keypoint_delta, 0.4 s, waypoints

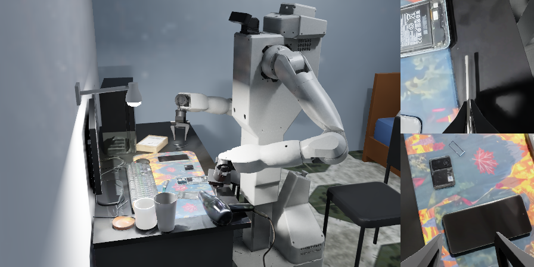R -109 755 1990, -2 87 -50, -100 0 4, 55. L 73 855 1627, -15 83 53, 99 17 1, 3. Camera 879, 0 34 94, 100 0 0

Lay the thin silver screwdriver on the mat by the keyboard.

R500500500504500500496500500 L463467525491498500500500498
